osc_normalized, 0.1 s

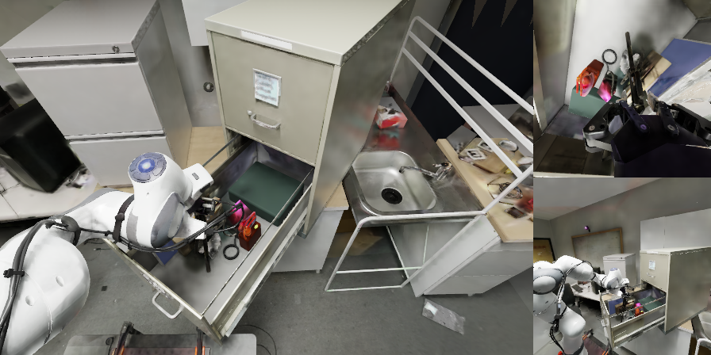R 457 -130 333, 33 -4 -94, 9 100 -1, 52. Camera 8 -340 1006, 66 1 -75, 0 -100 0

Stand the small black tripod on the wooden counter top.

[0.006, -0.001, -0.016, 0.000, 0.000, 0.000, -0.19]
